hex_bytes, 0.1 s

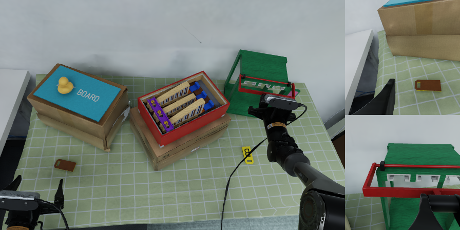R 377 626 447, 14 27 95, 99 0 -15, 30. L -308 689 171, -6 37 93, 98 22 -2, 100. Camera 849, 8 86 51, 100 -9 0

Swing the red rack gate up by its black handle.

8AD803854800800800BF0800800800800800800000
